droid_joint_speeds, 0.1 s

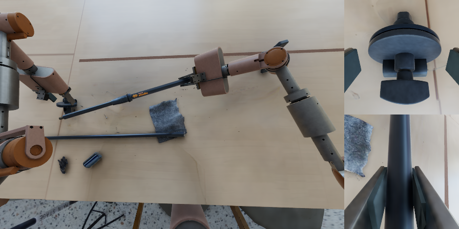R joints 152 -93 -124 -32 78 70 -109, 609 31 105, 8 79 -60, 85 27 46, 20. L joints -145 -90 73 -40 21 111 -159, 547 538 67, -32 5 -95, 15 99 0, 77. Camera 354 51 613, 23 4 -97, 1 -100 -4

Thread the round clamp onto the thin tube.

[0.00, 0.00, 0.00, 0.00, 0.00, 0.00, 0.00, 0.99, 0.09, -0.02, -0.01, -0.05, 0.01, -0.04, 0.00, 0.00]
